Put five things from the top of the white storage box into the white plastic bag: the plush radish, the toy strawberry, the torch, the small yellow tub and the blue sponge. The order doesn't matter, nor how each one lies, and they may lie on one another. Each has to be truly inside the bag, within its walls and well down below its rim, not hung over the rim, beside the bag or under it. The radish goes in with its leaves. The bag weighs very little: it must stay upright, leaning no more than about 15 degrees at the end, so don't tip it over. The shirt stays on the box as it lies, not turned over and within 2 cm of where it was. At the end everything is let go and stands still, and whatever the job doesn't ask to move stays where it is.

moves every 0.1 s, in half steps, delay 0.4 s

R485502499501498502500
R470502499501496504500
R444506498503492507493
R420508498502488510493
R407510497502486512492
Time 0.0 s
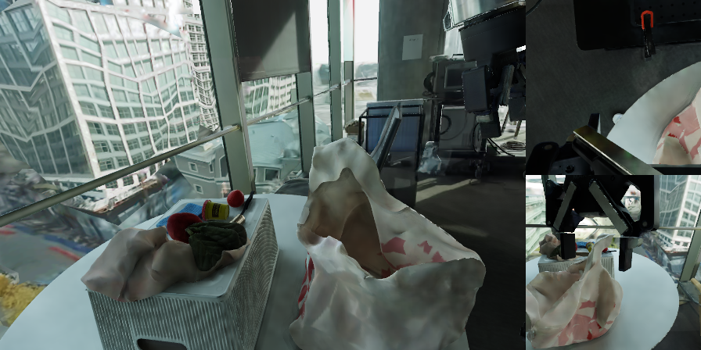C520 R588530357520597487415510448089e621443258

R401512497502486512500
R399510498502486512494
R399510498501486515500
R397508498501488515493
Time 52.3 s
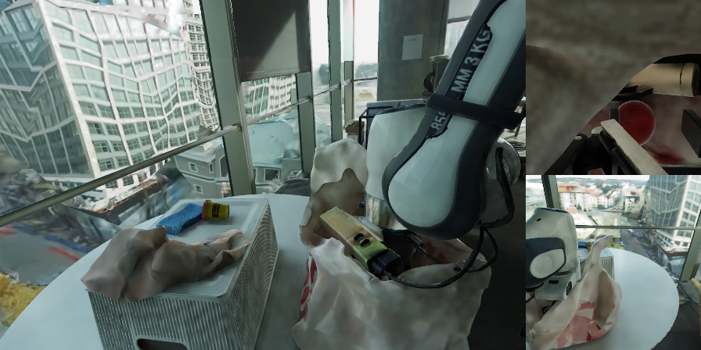C520 R542603352497600499474500597059e588446302

R504470499
R495446504502496493500
R488426507505490485500
R479414512509486479500
R467406515512484474500
R463406516511484472500
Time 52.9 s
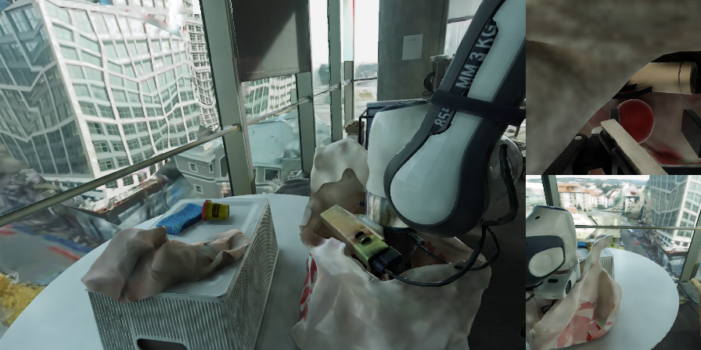C520 R542601352497600499473500596059e590445299

R459408516511484472500
R457410516509484473500
R454414515508484471500
R454414513508484471500
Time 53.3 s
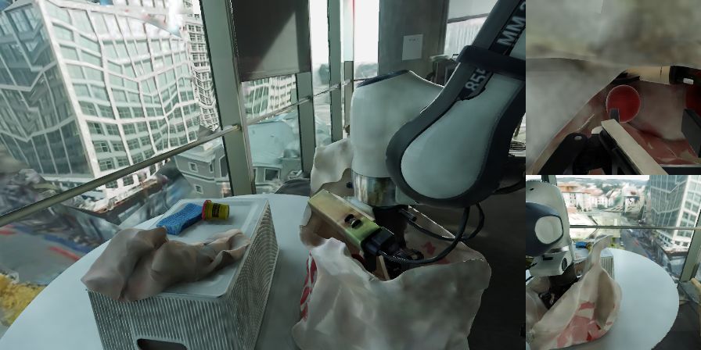C520 R539588354508600505465498593059e595442292

R451416512509484473500
R449418513507486474500
R449418511506488476500
R445420512505490479500
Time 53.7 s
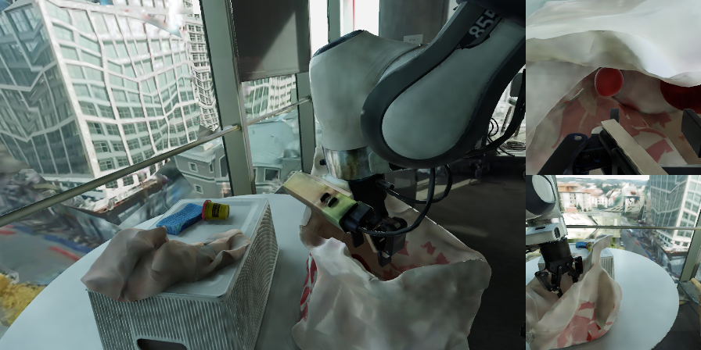C520 R535574356521597512456498590059e597441288

R439424514505492479500
R432432519504494481500
R423440523503496484500
R413456531500502489500
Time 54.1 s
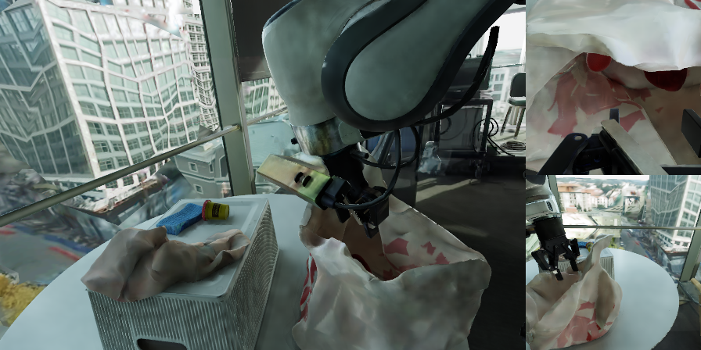C520 R530561358531593519450499587059e596441286

R406468535500506494500
R400482542499510498505
R397490545499514503505
R394500548498518505506
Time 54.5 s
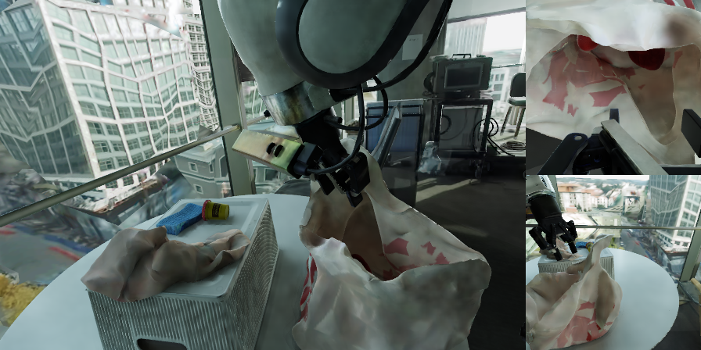C520 R523548361537590524448499585059e593442287

R392506549497520510500
R392514549494522513500
R393520551493526515500
R395526550490528519500
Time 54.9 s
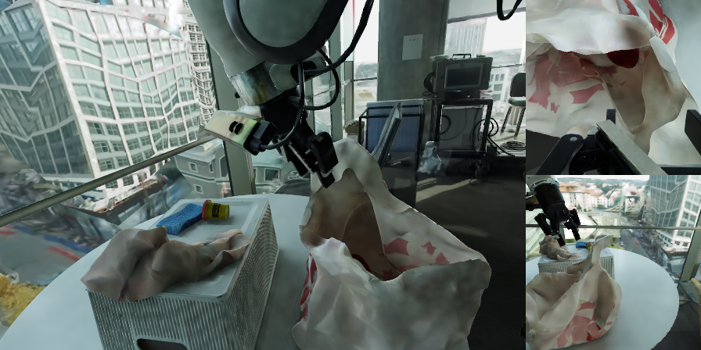C520 R511542369536590524455494589064e586445294

R395530550487532522500
R395536550486532525500
R393538551486532525500
R391542552486534526505
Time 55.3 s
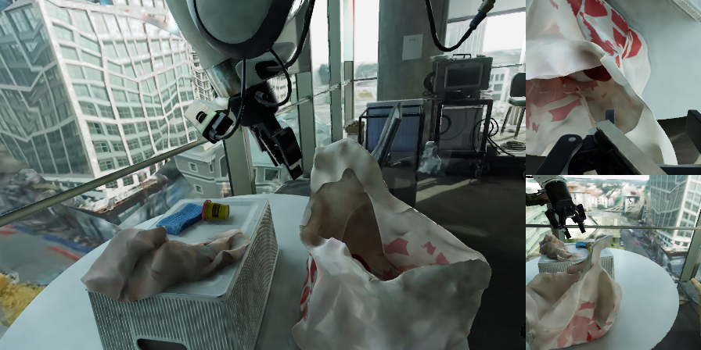C520 R501541376531592523464489593065e580448300

R388544553485534527505
R386546554485534527500
R386546556485534529500
R408542539487524522500
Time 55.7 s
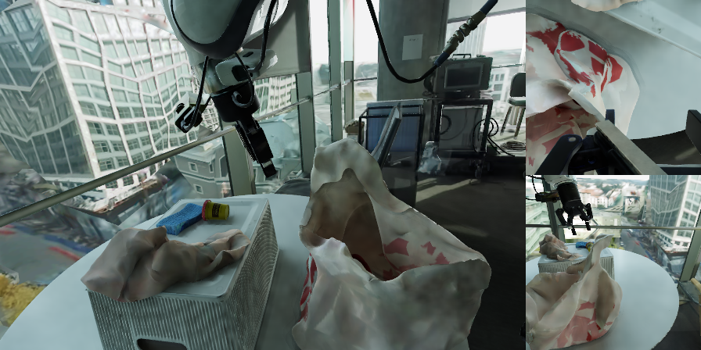C520 R491542384524595517480488597066e573454307

R413540535486522520500
R416538532486520520500
R417536529486520520500
R432534519487516516500
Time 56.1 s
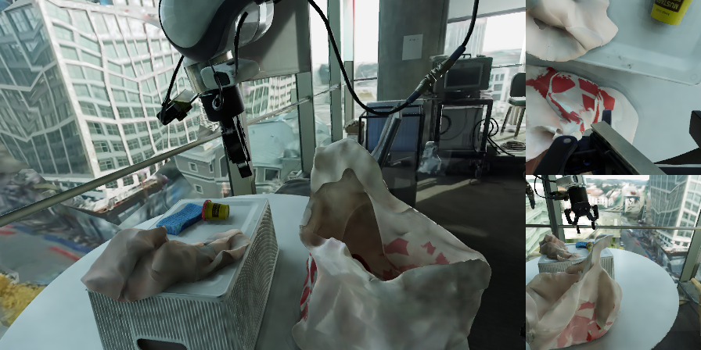C520 R481545393515598511497489599070e567461314

R440534516486514514500
R444534510487512511500
R448532509487512511500
R449532506486510509500
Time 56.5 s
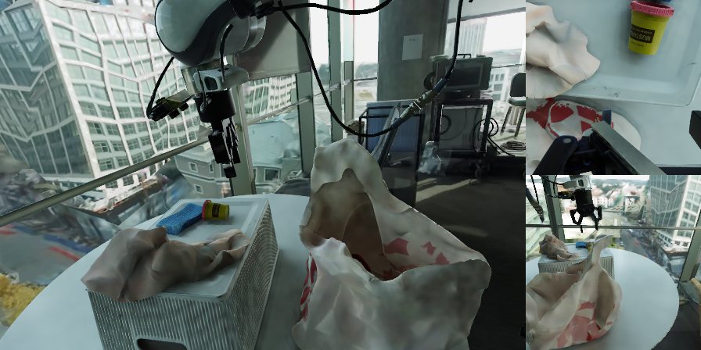C520 R474547398509599508507491599070e563467318

R453530505486510509500e460558517
R455530504486508509500e461558517
R455530504488508509500
R454530498490504508500
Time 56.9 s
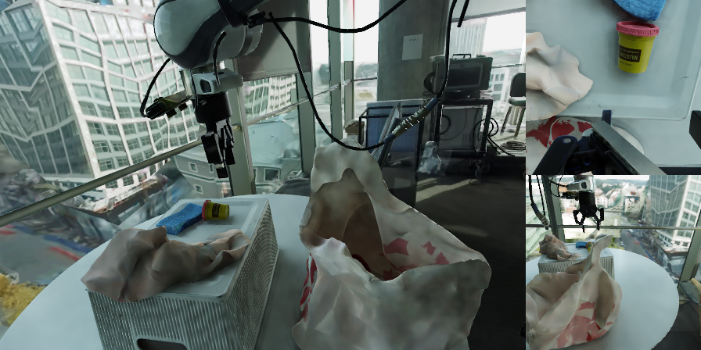C520 R470548401505600506513493599070e561471321

R457528495491502505500
R464528490491502504500
R467526487493502503500
R469526486493500503500
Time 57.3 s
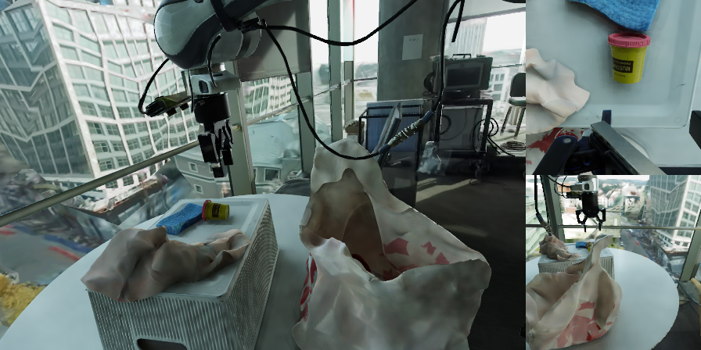C520 R468548403502600504518496598070e559475323

R471526485493500503500
R472526487493500503500
R475522490494500502500
R481514496
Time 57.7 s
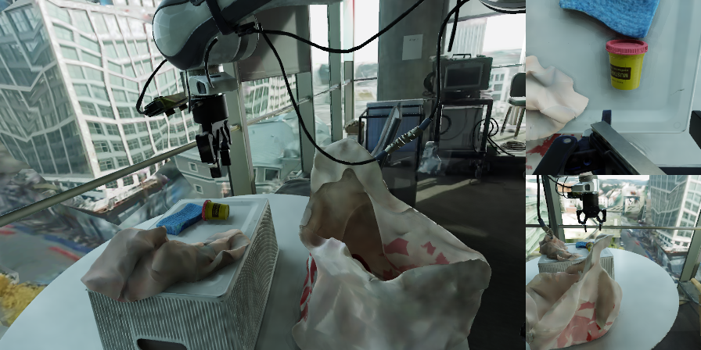C520 R467549404502600504519496598070e557477323

R490504502
R497496503
R501492504
R503492501
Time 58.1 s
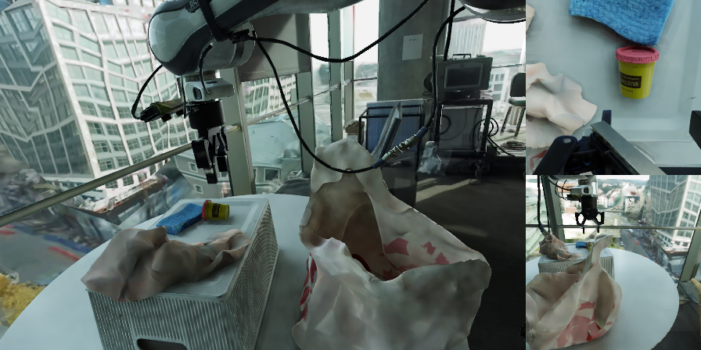C520 R464552401502600500519499598070e556479324

R504496499
R504500499
R504502499
R504502499
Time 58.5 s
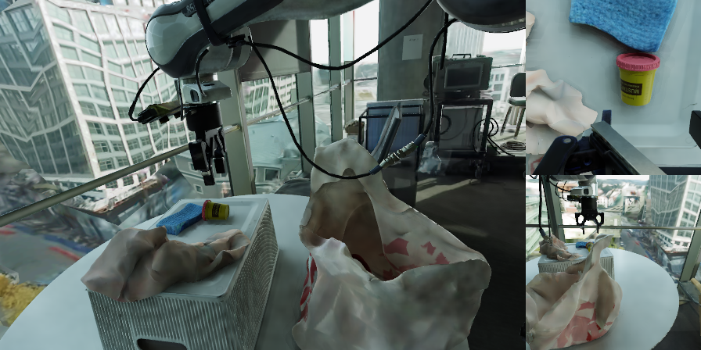C520 R463552402501600501519499598070e555481324

R504502499
R504502499
R504502499
R504502499
R504502499
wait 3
R499496498
R499496498
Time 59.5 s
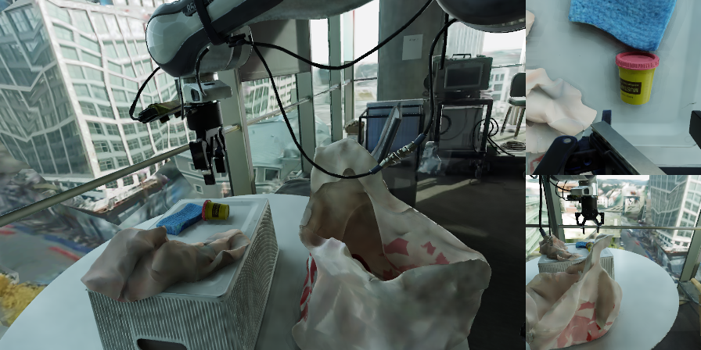C520 R464552402501600500519500598070e555481324

R497508497
R493522498
R489544498
R482562498499498503500
R478574500
R475578503
R476570505
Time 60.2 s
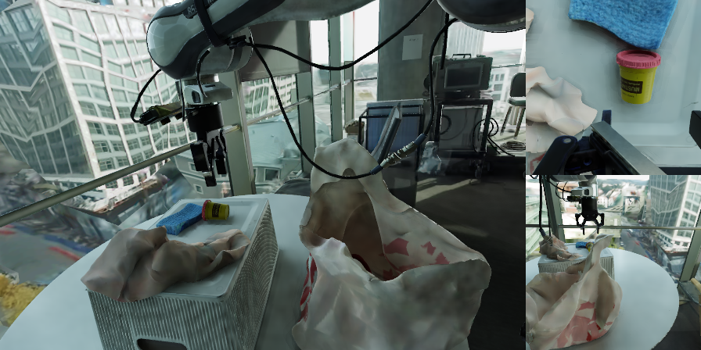C520 R464555402502600500519500598070e555481324

R479558506e480526497
R483546506e481520494
R486538508
R486532508
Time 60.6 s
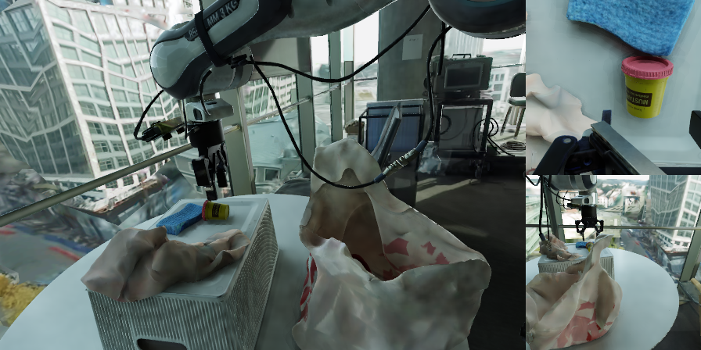C520 R463565401502600499518501598070e554483325

R488526507
R488526509
R488526509
R488528509
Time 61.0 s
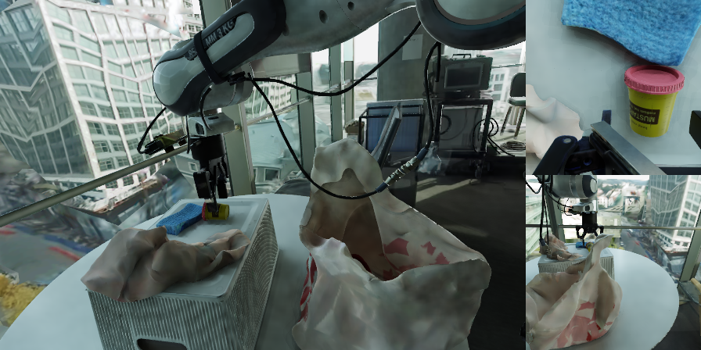C520 R462569401501600498518502598070e552485325

R488526509
R488522509
R488516509
R488512509
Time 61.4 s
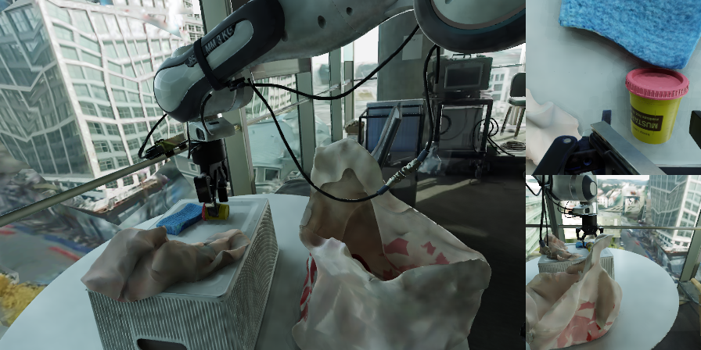C520 R462571401501600498518502598070e552485325

R488510509
R489510506
R491508505
R493504505503500501460
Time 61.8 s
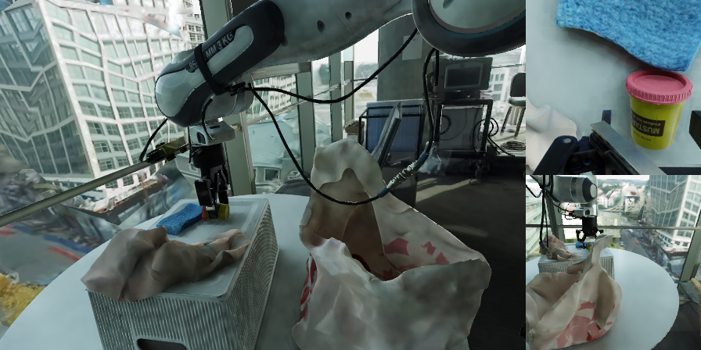C520 R462573401501600498518502598070e552486325

R495500504503500501460
R497498503501500502460
R499496503500500500460
R500498500500500500460
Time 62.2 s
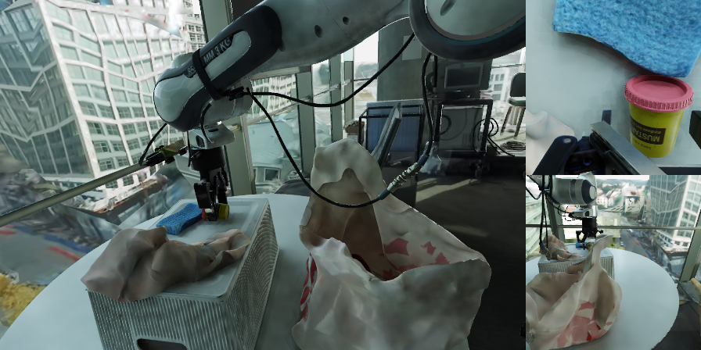C520 R461574401501600499518500598067e551486324

R500498500500500500460
R502500499500500500460
R502498499500500500460
hold
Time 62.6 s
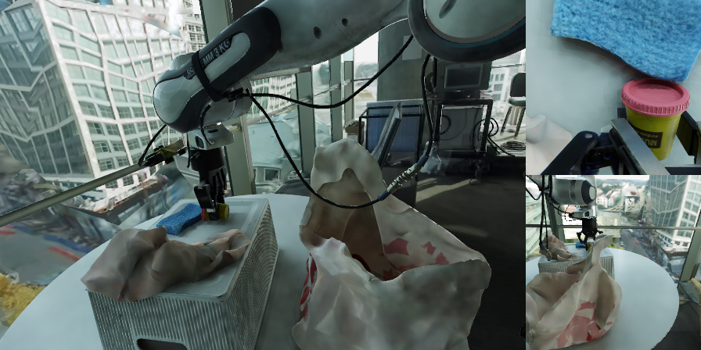C520 R461574402500600500518500598046e551487324

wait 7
R502484499
R502468499
R502442499
R505420496
R527416481497496497490
R546422468496492495490
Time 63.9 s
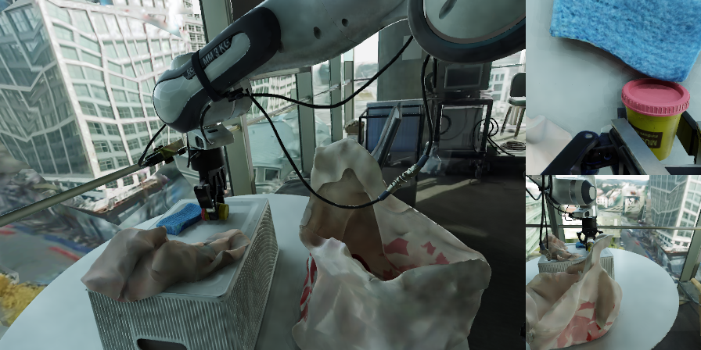C520 R460574402500600500518500598046e551486324

R568440453495486493490
R586456438497484493490
R597466429496482491490e562384438
R603468427499480492490e567384434
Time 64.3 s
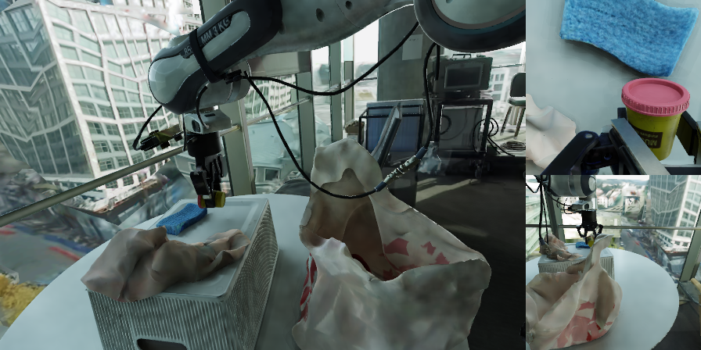C520 R460563402498600501516499599046e553482323

R602470425500480494490
R601470421500480494490
R603472421500480494490
R603474423502480493490
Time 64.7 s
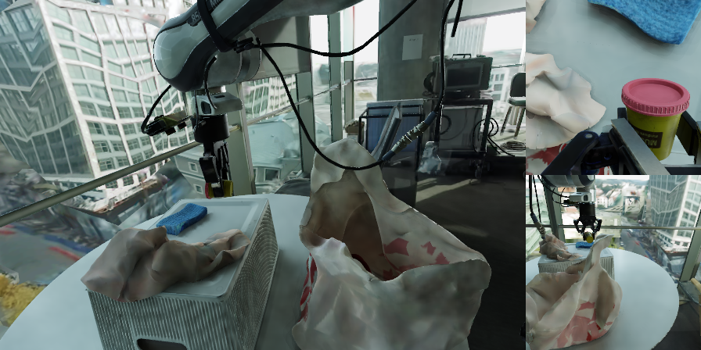C520 R469557396501600499508500600046e559471318

R605476426503478492490
R604480429503478492490
R604482429503478492490
R602484430504478494490
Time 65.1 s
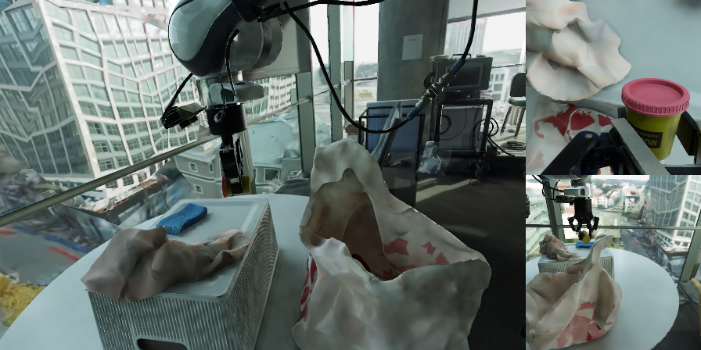C520 R482552386503600498498502600046e568459310

R602486430506476493490
R602486430505476492490
R601490428505476492490
R599492428505476492490
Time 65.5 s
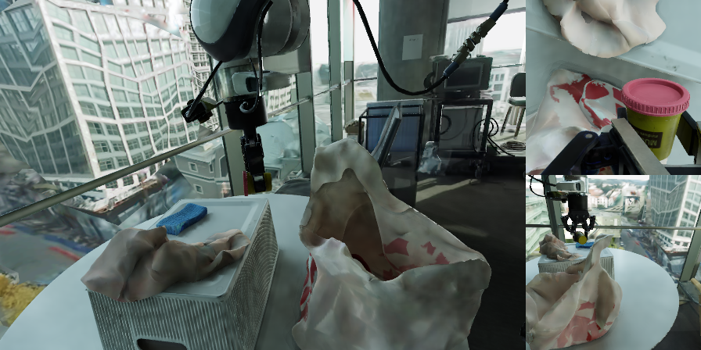C520 R494550378506600497488503599046e577451303

R598498431505474492490
R599502433505474492490
R597508435507474491490
R596512438507474491490
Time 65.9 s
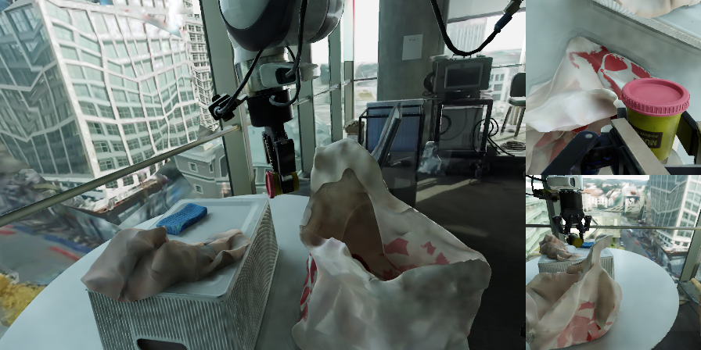C520 R504548370509600498480504598046e585446297

R595522441507474491490
R593530446507474491490
R587544454507476491490
R581556461507476491490
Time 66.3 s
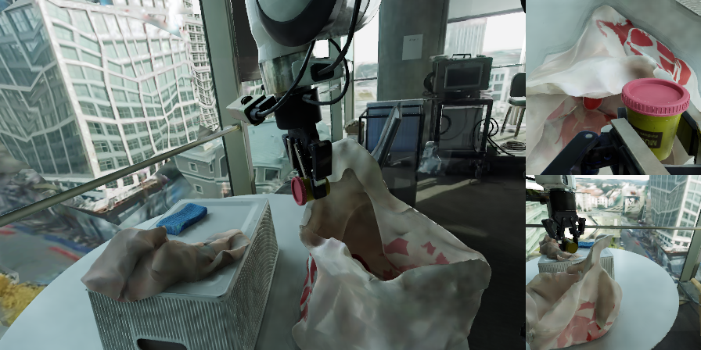C520 R517550362514599499469505595046e594442291

R571568473506480493490
R561576481505482496490
R550582492504486499490
R544586498503490501490
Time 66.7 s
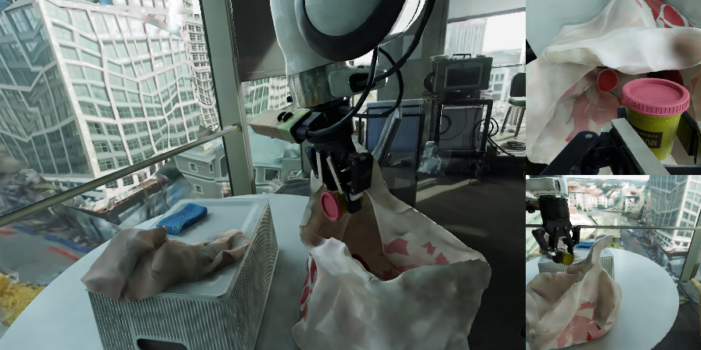C520 R528556355518598501460506591046e601441286

R533590503502494506490
R526596505500496506490
R520600503497498510490
R516602498496500512490
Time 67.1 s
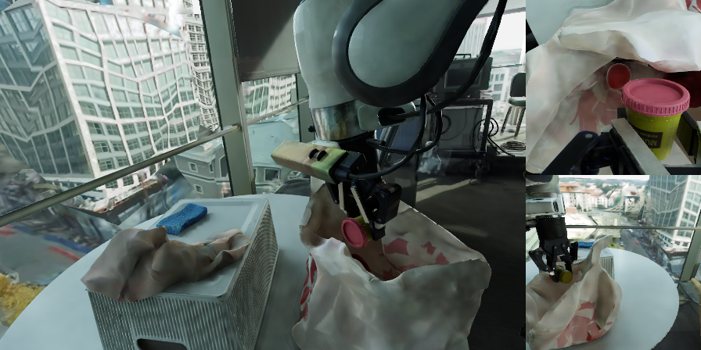C520 R534567353518598503455506589046e601440286

R512598493493502515490
R509590490493504515490
R509572490492504514490
R507560491493502511490
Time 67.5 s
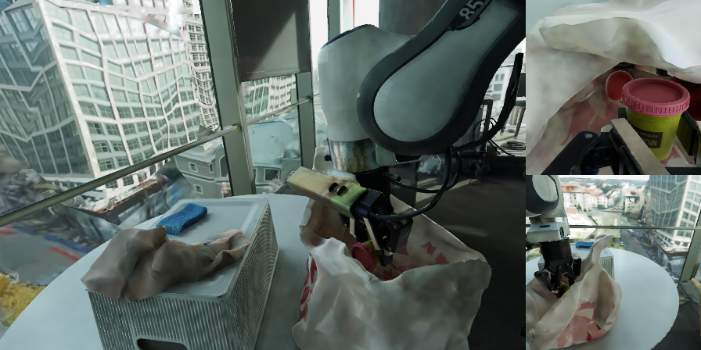C520 R537581353513599502455504589046e598441290

R507548491495502510490
R507540491495500508490
R507534491497500508490
R507528491496500506490
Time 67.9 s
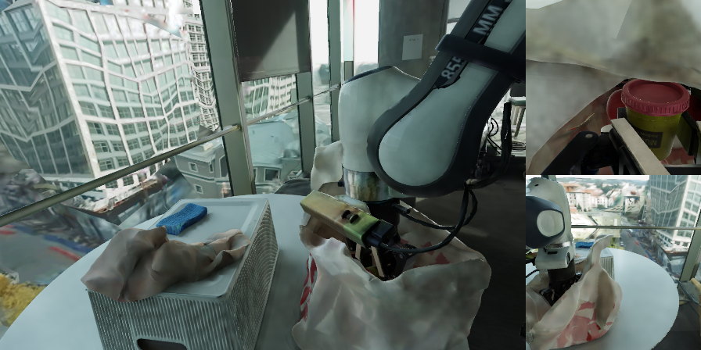C520 R538593352504600498457504590046e592443295

R505526492
R505524490498500505490
R505524490498500505490
R506526487498500505490
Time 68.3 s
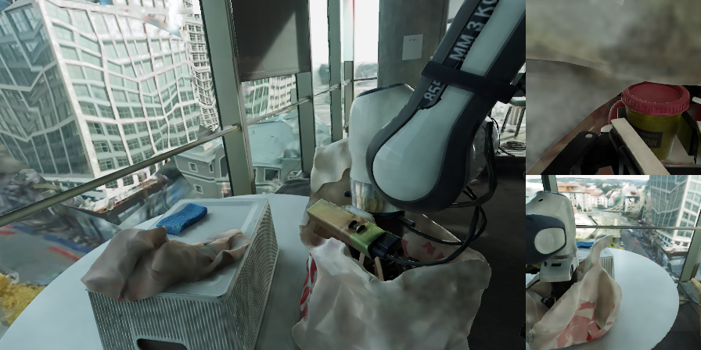C520 R539597352501600496458504591046e589444297

R505522490
R503516490
R501510491
R500506489
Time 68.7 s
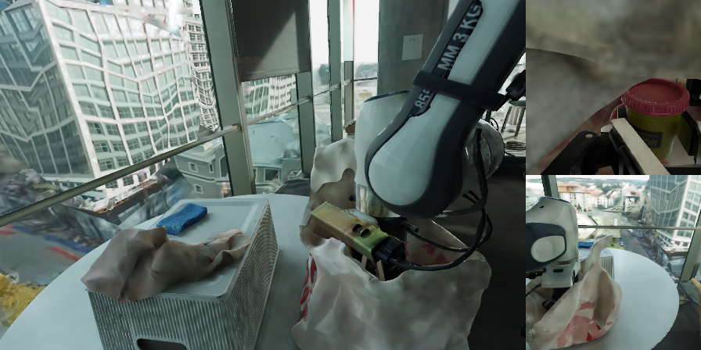C520 R539599351498600495459504591046e588445298

R500506489498496501516
R501506491498498501516
R502504495500498500516
R501502497500500500510
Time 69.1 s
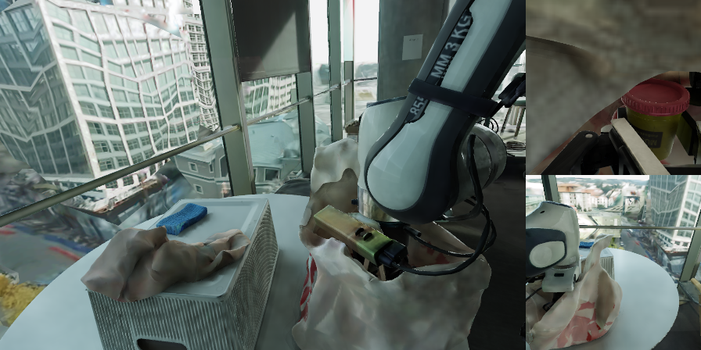C520 R539601351497600494459504591046e587446299

hold
hold
hold
hold
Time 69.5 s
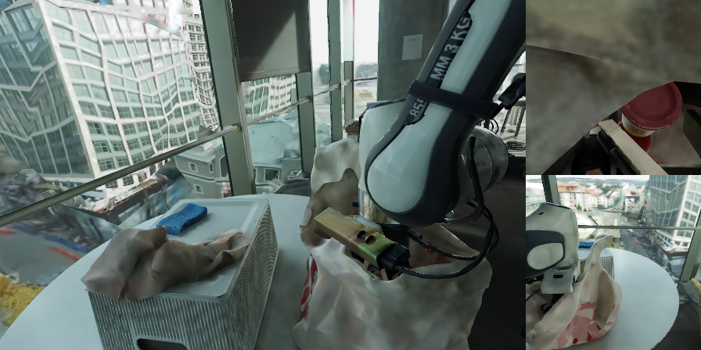C520 R539601350497600494458504591062e587446299

hold
hold
hold
hold
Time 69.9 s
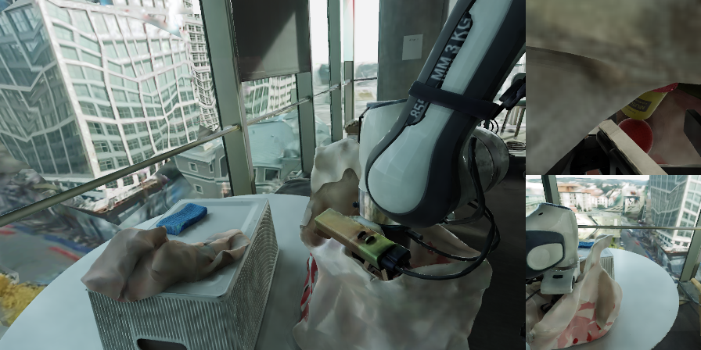C520 R539601350497600494458504591062e587445299

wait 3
R501484502
R501468502
R497442508503496497500
R491416510507492491500
R488396513510490488500
R484386515513490484500
R482384515513490484500
R479388512513490484500
R476392511513490484500
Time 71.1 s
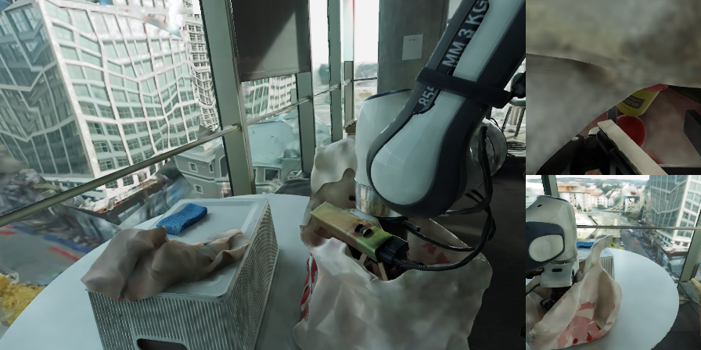C520 R538595351499600497455503589062e591444296

R475394512515488484500
R471396515515488484500
R470396516513490484500
R465400520512490487500
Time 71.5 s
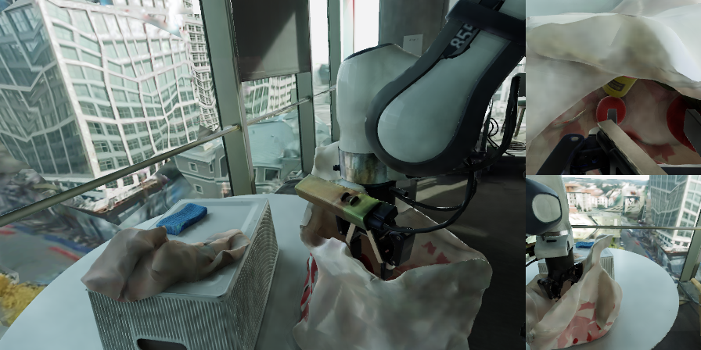C520 R534580354505600503449500586062e598441289

R460404524511490489500
R453410528510492492505
R448416532508492493505
R439428538507492495506
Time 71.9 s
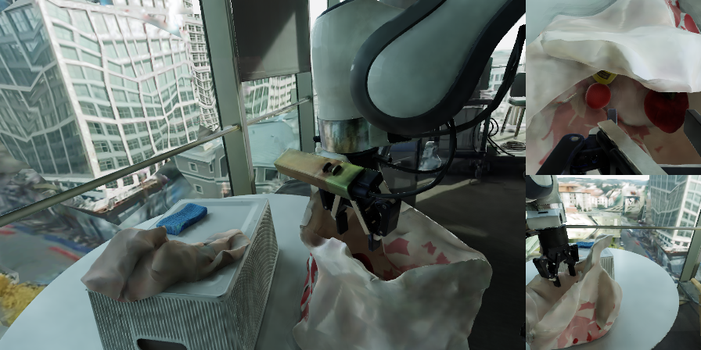C520 R528566355509599508443498582062e602440285

R433438544503492497500
R425456550499494498500
R420470554496494501500
R412482555491496505505
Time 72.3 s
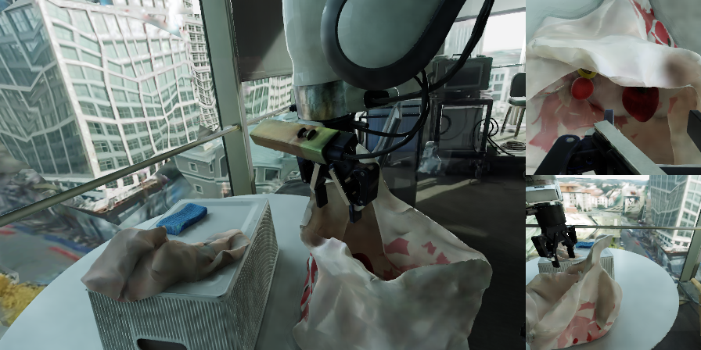C520 R520554358509599512440495580067e601440285

R409488554488498507505
R409494558486500509506
R410496562485500510500
R411500564485500512500
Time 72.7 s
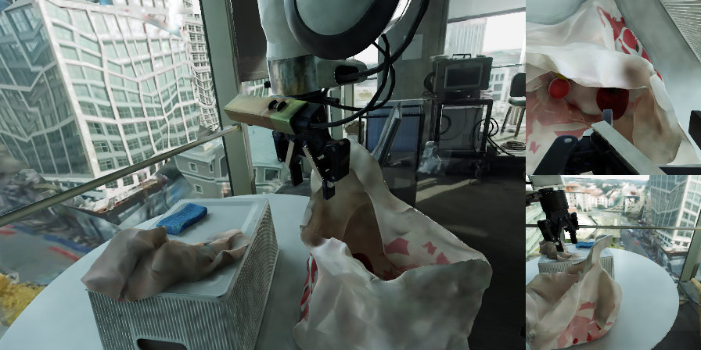C520 R510548365505599514438492578071e597441288

R411502566485500512500
R411506566483502513505
R411508564484502515505
R409510564484502515506
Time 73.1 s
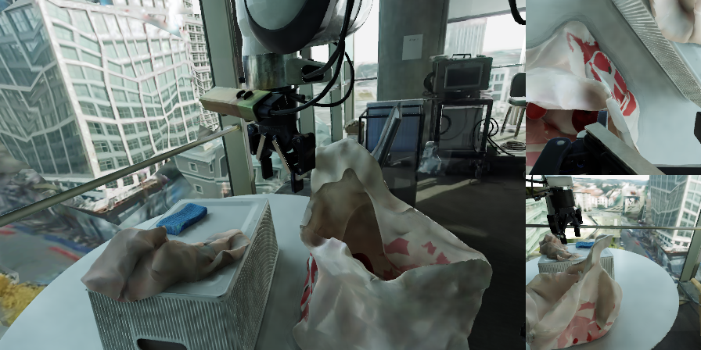C520 R497547371497600508439492579077e588444295

R409512564484500515500
R408512562482500515500
R407514561480500516500
R406514561480502516505
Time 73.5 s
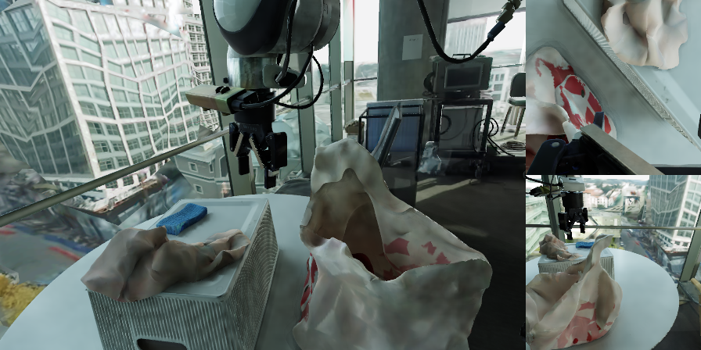C520 R485548379488599501441491580082e580449302

R406516561481502518505
R403516560481500518500
R403518560481500518500
R408516556482500515500
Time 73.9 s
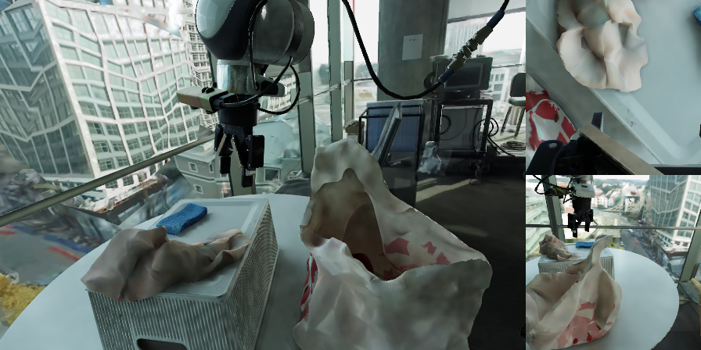C520 R473550387478597494443492581085e572456311

R415514553484500515500
R427512545485500512500
R446508531488498509500
R454506526490498508500
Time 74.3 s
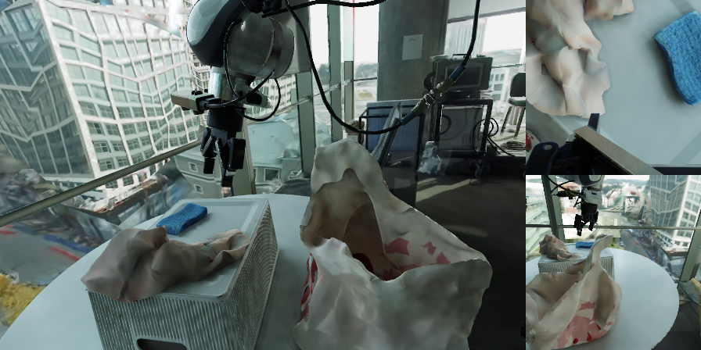C520 R461552395469594487445493583089e566466320

R460504519492498507500
R463502516491498505500
R467502515493498505500
R471502513493498505500
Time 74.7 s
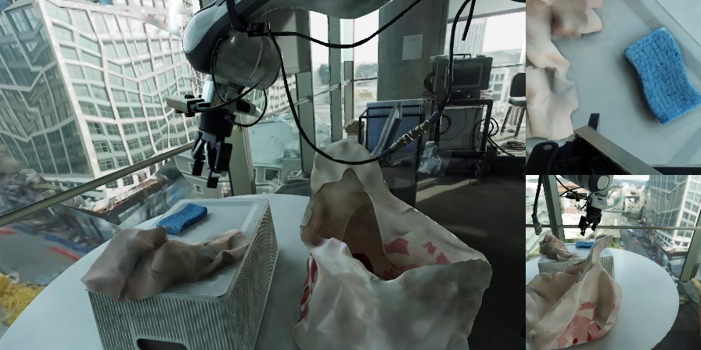C520 R454554401463591483446494584089e561476326

R473504512493498505500
R475504512493500503500
R475504512493500503500
R479504508494500502500
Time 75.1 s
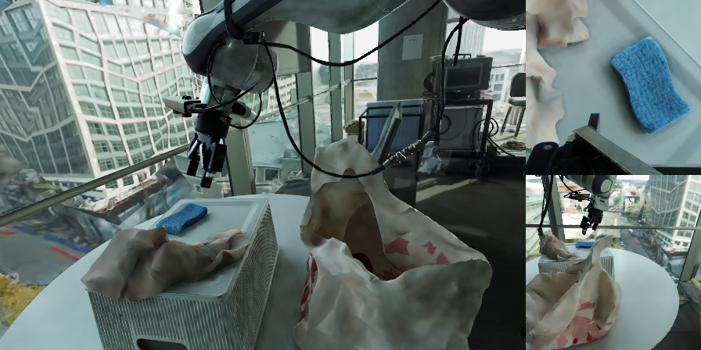C520 R450554403460590481446494584089e560481329

R484502504
R489502500
R492500497
R493498494
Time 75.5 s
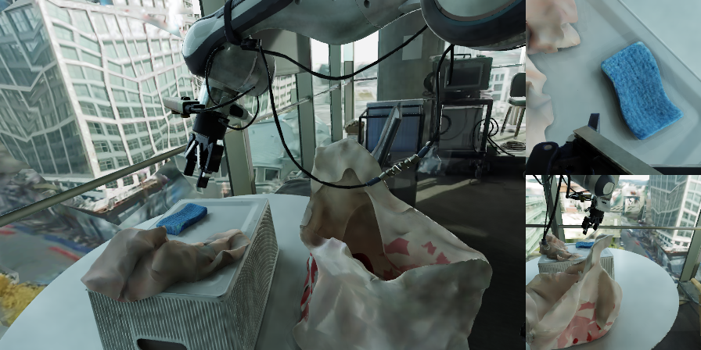C520 R447555405458588479446494584089e558486331

R494498496
R495500498
hold
hold
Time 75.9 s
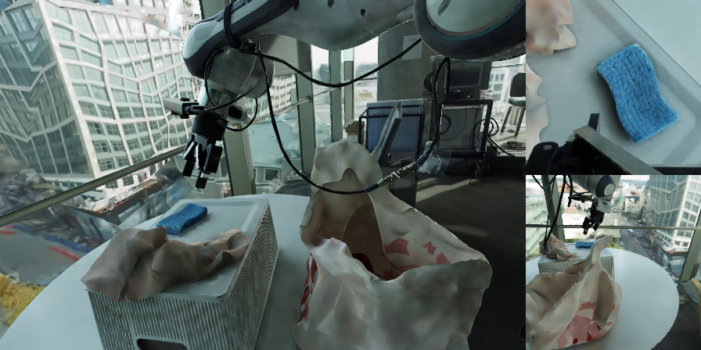C520 R447555405458588478445495584089e558488332

hold
hold
hold
hold
